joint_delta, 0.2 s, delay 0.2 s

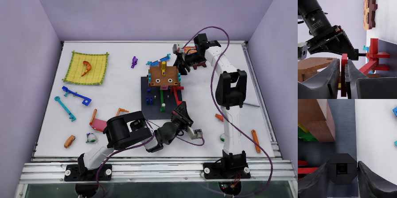R joints 9 141 127 -61 -59 -73, 489 -96 87, -1 87 -49, 100 1 -1, 32. L joints -70 127 50 78 -29 90, 277 -127 103, 75 -66 0, -1 -2 -100, 9. Camera -164 54 954, 49 -2 -87, -2 -100 1

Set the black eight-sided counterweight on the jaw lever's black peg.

R499510472533500497468 L500500500500500500499
